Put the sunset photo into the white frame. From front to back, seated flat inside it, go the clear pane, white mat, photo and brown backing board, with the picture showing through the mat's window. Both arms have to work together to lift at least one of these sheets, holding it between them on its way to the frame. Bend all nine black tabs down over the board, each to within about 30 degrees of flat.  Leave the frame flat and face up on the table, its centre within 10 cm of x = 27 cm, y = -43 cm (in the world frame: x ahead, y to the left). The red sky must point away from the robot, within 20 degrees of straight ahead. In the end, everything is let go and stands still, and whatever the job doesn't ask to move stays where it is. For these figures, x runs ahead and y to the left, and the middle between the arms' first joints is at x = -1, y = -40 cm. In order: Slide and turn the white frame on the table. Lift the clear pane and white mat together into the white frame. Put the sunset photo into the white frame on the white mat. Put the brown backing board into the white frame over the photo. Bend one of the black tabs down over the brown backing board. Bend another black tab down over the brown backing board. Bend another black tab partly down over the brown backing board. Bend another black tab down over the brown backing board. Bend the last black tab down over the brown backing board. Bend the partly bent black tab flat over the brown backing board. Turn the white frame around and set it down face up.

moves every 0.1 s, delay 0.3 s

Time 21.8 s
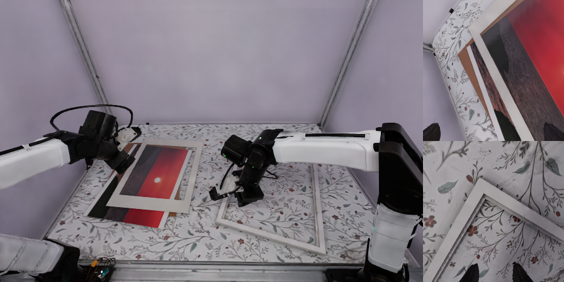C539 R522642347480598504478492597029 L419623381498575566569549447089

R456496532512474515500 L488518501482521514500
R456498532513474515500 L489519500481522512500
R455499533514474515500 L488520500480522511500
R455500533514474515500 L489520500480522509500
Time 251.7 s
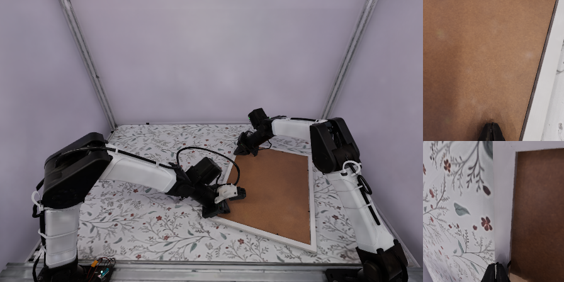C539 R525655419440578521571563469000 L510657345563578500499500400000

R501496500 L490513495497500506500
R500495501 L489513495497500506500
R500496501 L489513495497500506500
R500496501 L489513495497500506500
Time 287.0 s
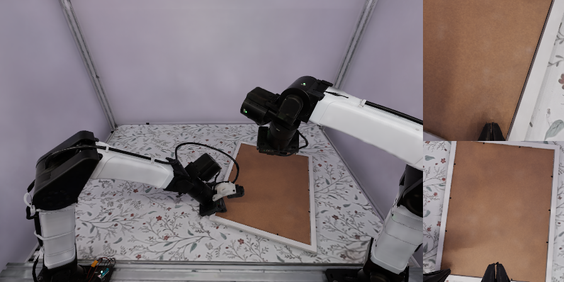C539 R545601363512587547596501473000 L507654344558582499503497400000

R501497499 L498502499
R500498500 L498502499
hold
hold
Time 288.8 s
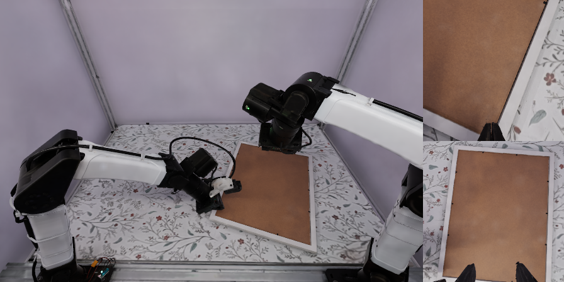C539 R545599363513586550596502472035 L504646342560580501511493401000

R500503500 L499485504495473482500
R500503500 L501482505495473480500
R500503500 L501481506494473479500
R500503500 L501481505493474478500
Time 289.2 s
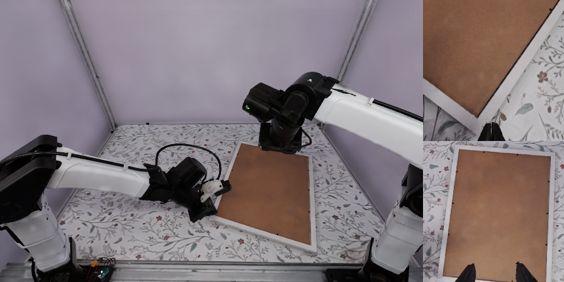C539 R545599363512586549596502472035 L499647337564576510533484407000

R500502500 L501481505493475478500
L500480505492475477500
L500479505492476476500
L500479505491477476500
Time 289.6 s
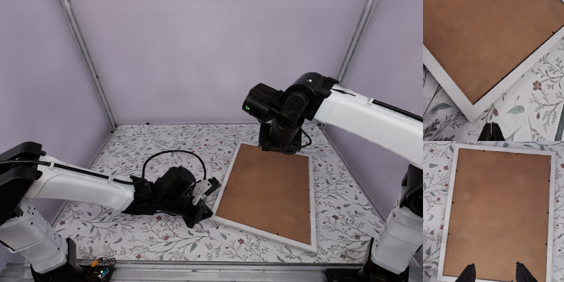C539 R545600363512586549596502472035 L496646335571568519549470418000

R496508503498501500500 L500479505490477475500
R491514505497501500500 L500478505490478474500
R484526509494501501500 L500479505490480475500
R478534512493502502500 L500479506491482477500
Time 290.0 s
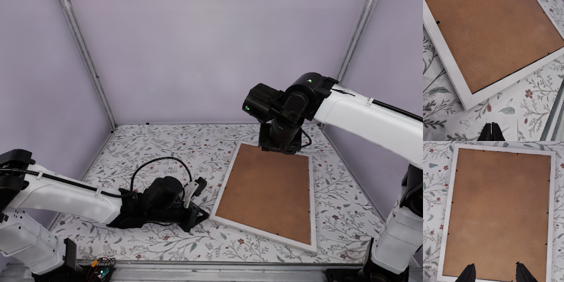C539 R545600363512586549596502472035 L494645333576559526558456431000

R476535513492502503500 L501478507493484478500
R474537513492503504500 L501478507494486479500
R474536514492504505500 L500480505494487480500
R472535514492504506500 L500480505493487481500
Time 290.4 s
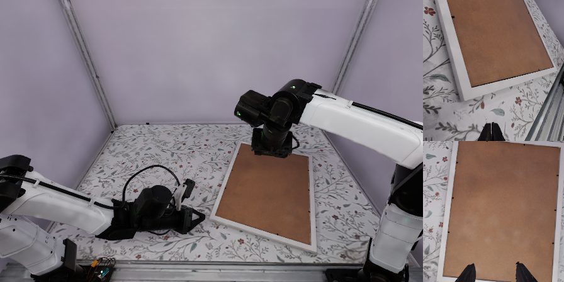C539 R541607365513589544596499473035 L493644331581550532559438448000

R477523512494504506500 L502481505496489484500
R476521513495504507500 L501481505496489484500
R474521513495504507500 L499482505495489483500
R472525515494505507500 L497485505494489482500
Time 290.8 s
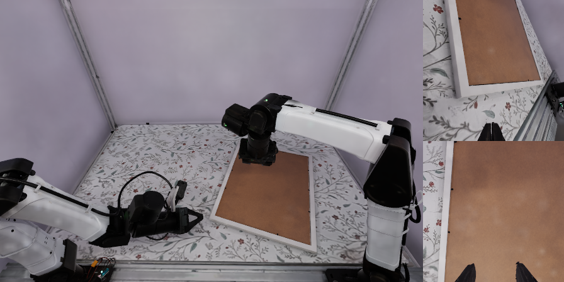C539 R533622368514593533596496471035 L492642330583541537554426461000

R477522513495504506500 L498485505495491485500
R477524512494504506500 L499485505495491484500
R477523512494505506500 L499487504494491484500
R472526515493505506500 L497489503493490484500
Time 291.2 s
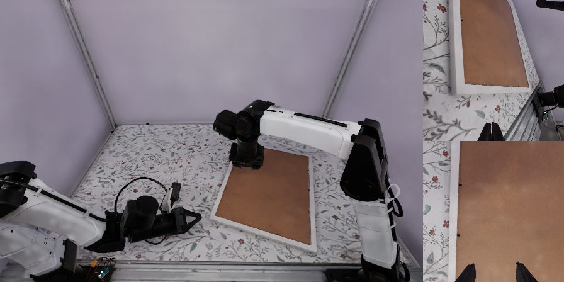C539 R527631372512596527595497470035 L490640329585534540547417470000

R477522512494505505500 L498491504494491487500
R481522509494505504500 L498489505495492487500
R484517507494505504500 L498490505495492487500
R484513508495505504500 L497493504496493489500
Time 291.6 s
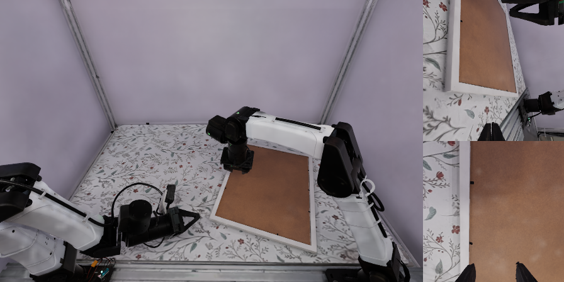C539 R521639375509597521595498468035 L490638329586528542540411478000

R487513507495504503500 L498494504496493490500
R492513503494504501500 L499492505497494491500
R495508501495504501500 L499492505498494492500
R496505501496504501500 L499494505499495493500
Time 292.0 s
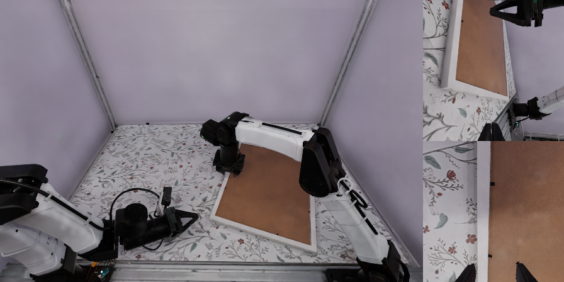C539 R514647379505598517594501466035 L489637328586523545532406486000

R498503500496503501500 L499496504499495494500
R498503500496503501500 L499496504500495495500
R498504501496503500500 L499495504500495495500
R498505501496503500500 L499495504500495495500
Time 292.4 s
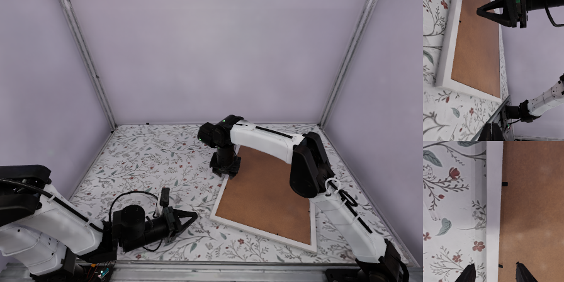C539 R511650380505599514594500465035 L488636328587520546527404490000

R499503500497503500500 L499496505500495496500
R503501498497503499500 L499498505500496497500
R504498497497503499500 L499498505501496498500
R503497498498503500500 L499498505501497498500
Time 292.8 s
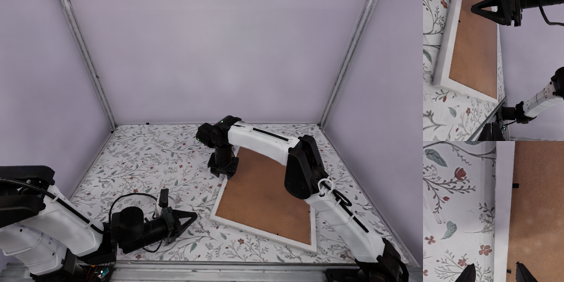C539 R510652381504599512594501465035 L488635328586518547524403492000

R503497499498503500500 L499499504501497499500
R503498499498503500500 L500498502
R503498499498503500500 L500498502
R502499499
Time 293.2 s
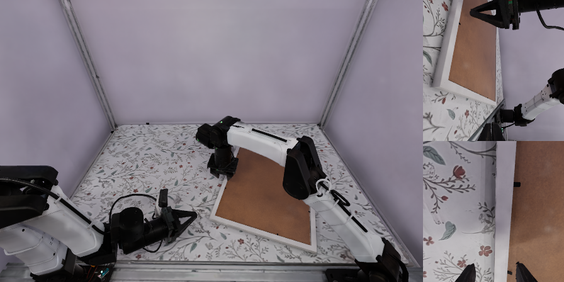C539 R510652380504599511593500464035 L488635329586517549523403493000

hold
hold
hold
hold
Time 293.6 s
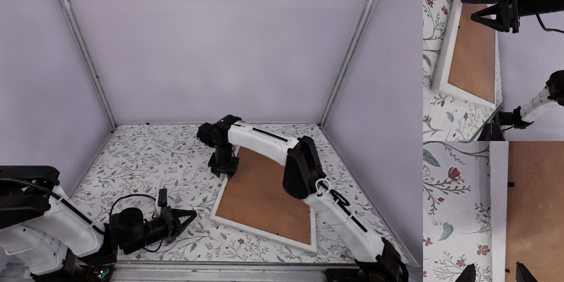C539 R511652380504599509592500462035 L488635329585516550523403493000

R500502500
R500505500
R499509500
R500513500
R498511501
R498509502
R496505503503499502500
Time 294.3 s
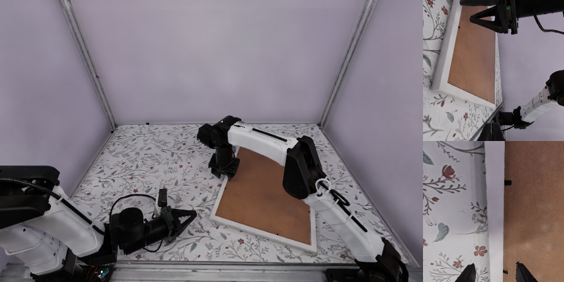C539 R511653380505600508592498461035 L488635329585516550523403493000

R496504503503499502500
R497503503503499502500
R497502504503499502500
R498503503
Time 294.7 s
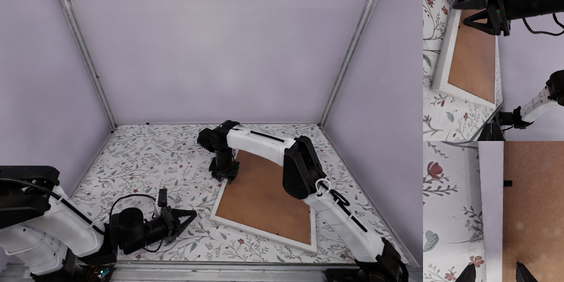C539 R512657379506600507592497461035 L488635329585516550523403493000

R498504503
R498504503
R498504503
R498504503
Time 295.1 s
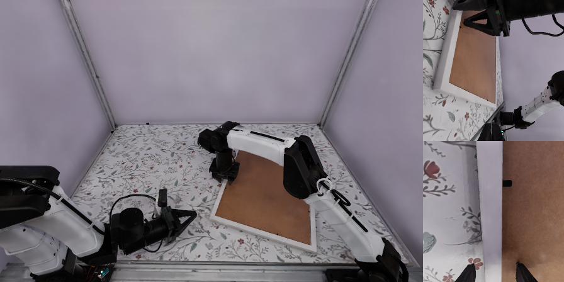C539 R512658379506600507592497461035 L488635329585517550523403493000

R498504503
R498504503
R498504503
R499504503
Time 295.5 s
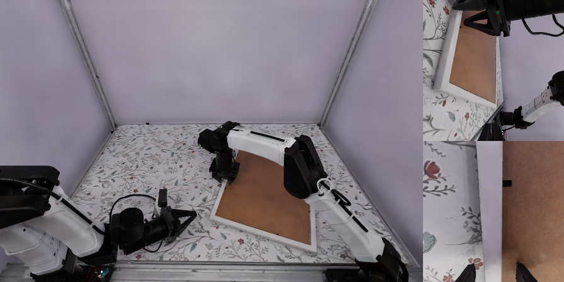C539 R512658379506600508592498461035 L488635329585517550523403493000

R499504503
R499504503
R498504503
R498504503
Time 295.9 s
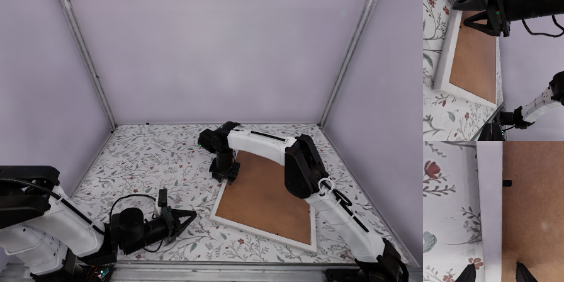C539 R512658379505600508592498461035 L488635329585517550523403493000

R499504503
R499504503
R499503503
R498501502
R498497501
R497494500
R495493499
R492492496
R489492495
R488493493
R489495491
R493496492
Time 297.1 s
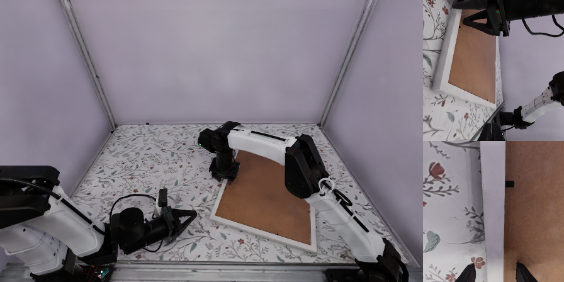C539 R510657380504599509592500461035 L488635329585516550523403493000

R495497491
R496497491
R497497492
R497497491
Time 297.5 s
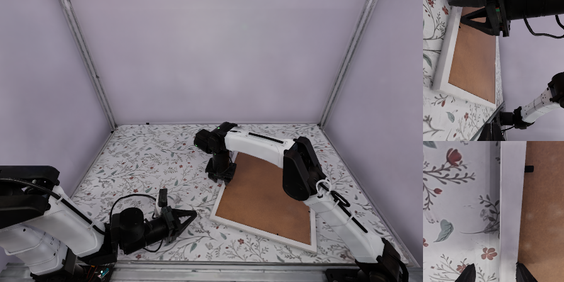C539 R507657378503599510593501462035 L488635329585516550523403493000

R497497491
R499497492
R499497493
R500497494
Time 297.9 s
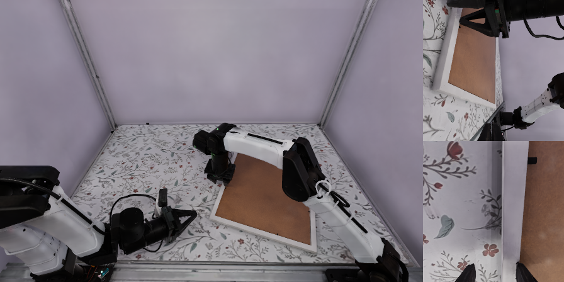C539 R507657377503599510592501462035 L488635329585516550523403493000

R500497494
R500497494
R500497494
R500497495
R502497498
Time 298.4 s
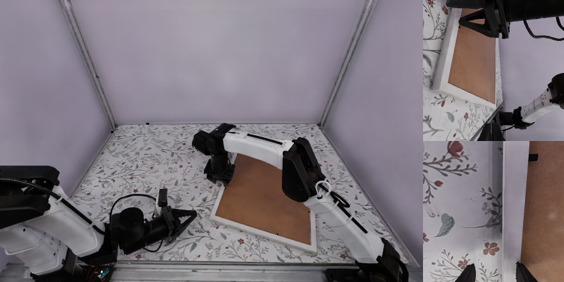C539 R506657377504599510592501462035 L488635329585516550523403493000

R502497501
R502497503
R501497503
R500497503
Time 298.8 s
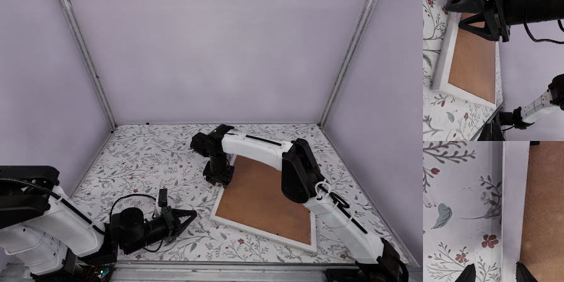C539 R506657375505599509593499462035 L488635329585516550523403493000

R500497504
R500497503
R500497503
R499497502
R499497502
R499497501
R500498501
R500498500
R501498499
R501499499
R501500499
R501502499
R502504498
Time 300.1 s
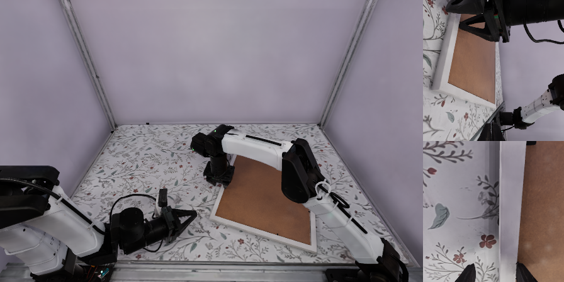C539 R506657375505599509593499462035 L488635329585516550523403493000

R502506498
R503508497
R503510497
R503513496
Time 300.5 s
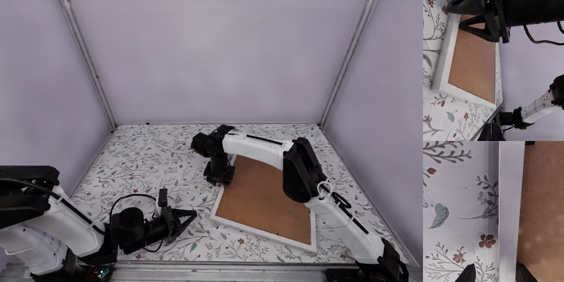C539 R507657375504599510593500462035 L488635329585516550523403493000

R504513496
R504514496
R504513497
R504512497498501498500
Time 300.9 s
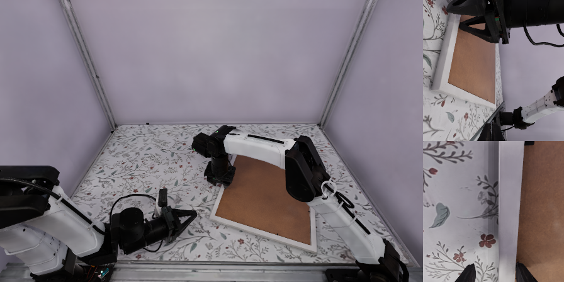C539 R507657375503599511593502462035 L488635329585516550523403493000

R503507498498501498500
R502503499498501498500
R503498500498501498500
R503496501498500498500
R508502504497500497500
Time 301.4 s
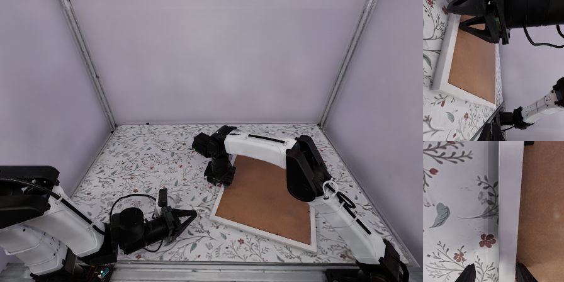C539 R507657375503599511593502462035 L488635329585516550523403493000

R512508507496500496500
R515513511496500496500
R515516512496499496500
R512516508496498496500
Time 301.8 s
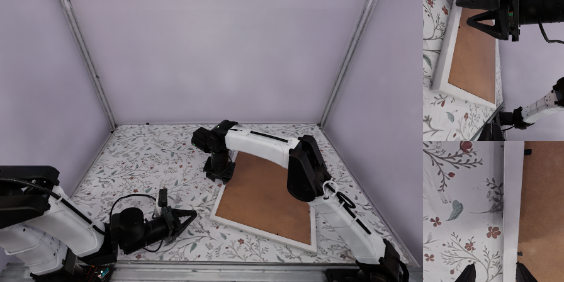C539 R506651376501599513592504461035 L488635329585516550523403493000

R507517504497497497500
R504520501497497497500
R504519500497497497500
R503522499497497497500
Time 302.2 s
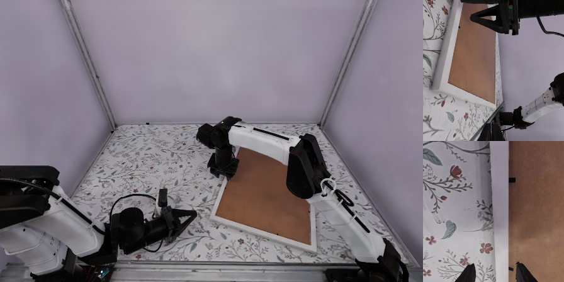C539 R510652381503599512591503459035 L488635329585516550523403493000

R502525498497497497500
R502526497497497497500
R502527497497498497500
R502525498497498497500
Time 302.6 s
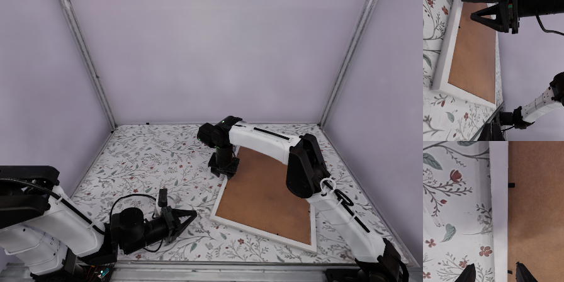C539 R510652381503599512592502460035 L488635329585516550523403493000

R501521499498498498500
R502520498497498498500
R502520498497498498500
R502519498497498498500
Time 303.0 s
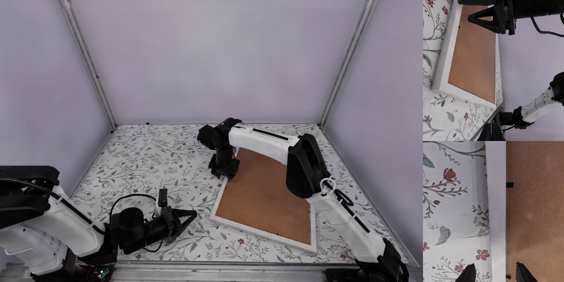C539 R511654380503599511592501460035 L488635329585516550523403493000

R502519497497498498500
R502518497497498498500
R501514498498498498500
R499506499
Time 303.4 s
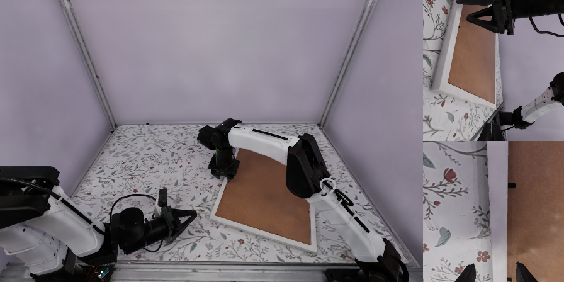C539 R511655380504599511592501461035 L488635329585516550523403493000

R500504499
R500504499
R500504499
R500504499
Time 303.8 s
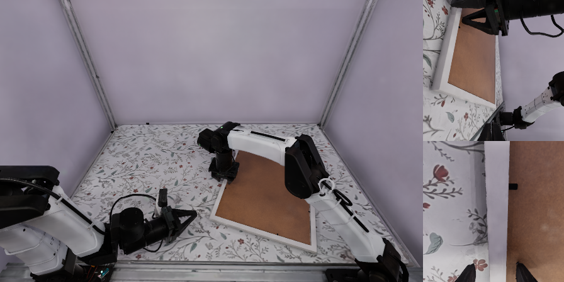C539 R511658380505599510592500462035 L488635329585516550523403493000

R500504499
R500504499
R500504500
R500504500
R500504500
R500504499
R501504499499500500465 L500501500500500500540
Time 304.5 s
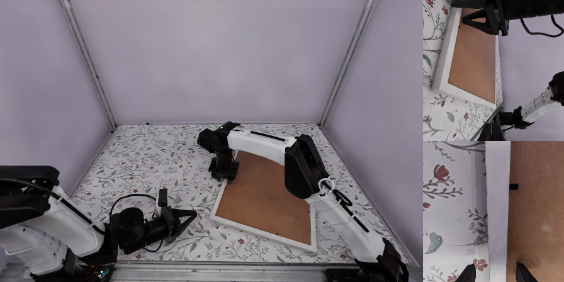C539 R511658380505599510593499462035 L488635329585516550523403493000

R501504499499500500465 L500501500500500500540
R499504500499501501480 L500501500500500500540
R498502499499500501486 L500501500500500500522
R498502499499500501486 L500501500500500500517
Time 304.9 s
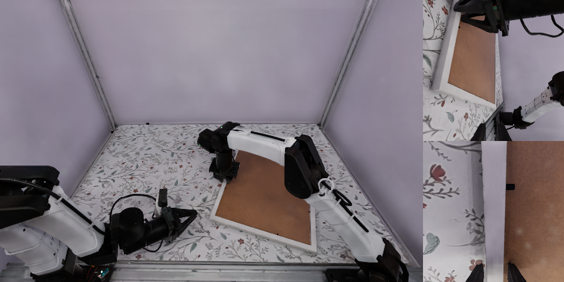C539 R511658380506599510593498462018 L488635329585516550523403493024

R498502499499500501486 L500501500500500500507
R498502499
R498502499 L500502500
R498502499 L500503500
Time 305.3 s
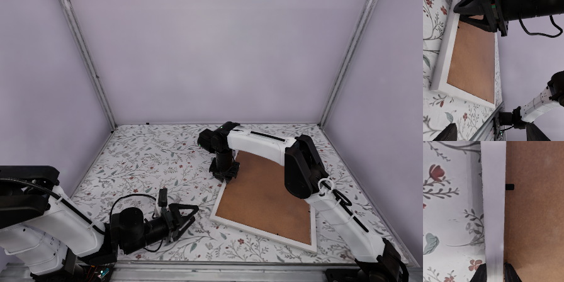C539 R512658380506599510593498462015 L488634329585516550522403493060

R498502499 L499503500
R498502499 L499502500
R498502499
R499502500
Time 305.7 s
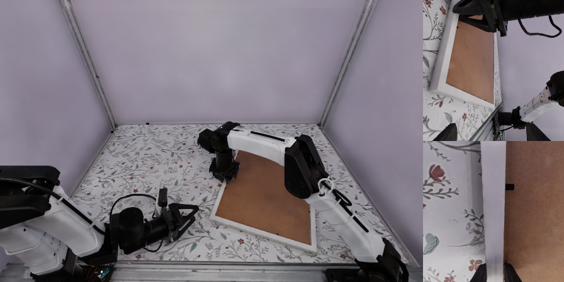C539 R512658380506599510593498462015 L488635329585516550522403493060

R499500500
R499498499500500502490
R499491499501500504490
R500485499501500505490
R501475499503500508490
R502465498503500511490
R504454498504500514490
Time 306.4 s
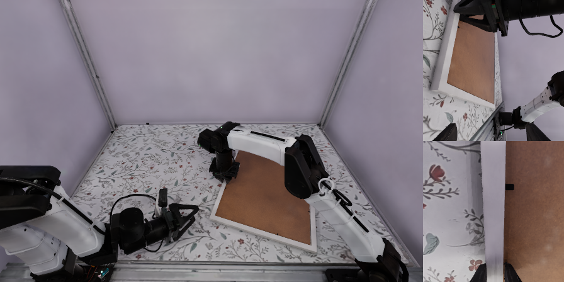C539 R512658380506599510593499462015 L488635329585516550522403493060

R502442500506500518490
R500433501507501521490 L503502501
R497424502509501524490 L506502503
R493427502509501523490 L515504508
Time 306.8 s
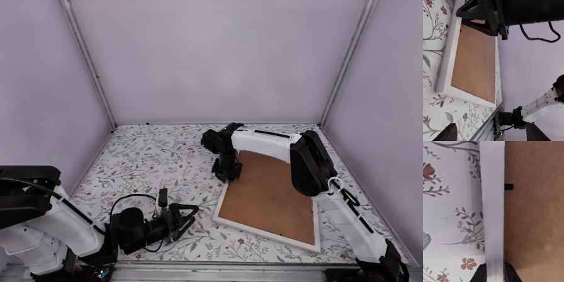C539 R515657379503599510593501463015 L488635329585516550522403493060

R493435501507501519490 L524503513
R493449500506500515490 L532500518
R493458499505500512490 L531499519
R492460498504500511490 L524498515502500497500
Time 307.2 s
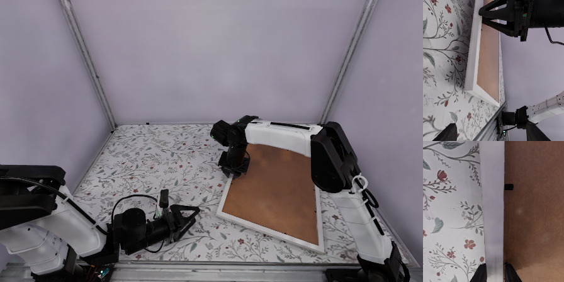C539 R517648379492599513592512462015 L490637330585518550524403493060

R491459499505500511490 L520498513
R491458499505500511490 L517497511
R491458499505500511490 L517496512
R491459499505500511490 L514495510
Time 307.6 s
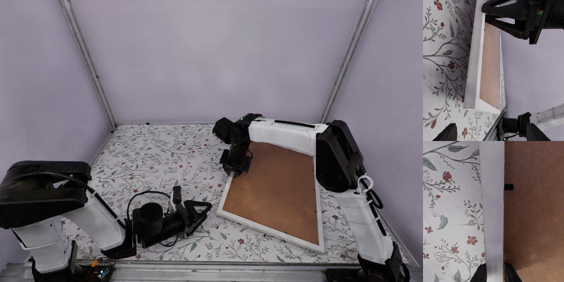C539 R517647379491599514592514462015 L498639334585518550524403493060

R492464500504501509490 L512497509
R495473500504501506490 L510498508
R500486501503501502490 L511499508
R502494502 L510499508
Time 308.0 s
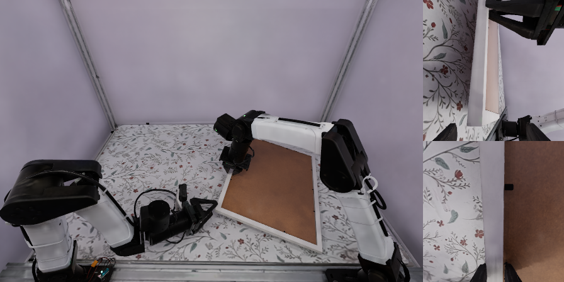C539 R516641379485598515591520463015 L502639336585517550523403492060

R504498503 L510499509
R504500503 L509499508
R503500503 L507499507
R503500502 L505501506
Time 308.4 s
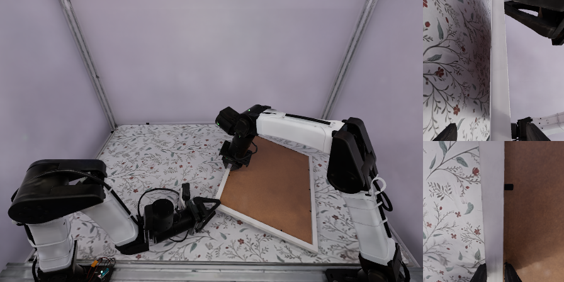C539 R514636378479596517589525463015 L504639338585516550523403492060

R503500502 L503501505
R503500502 L503501505
R503500502 L503500505
R503500502 L503500505
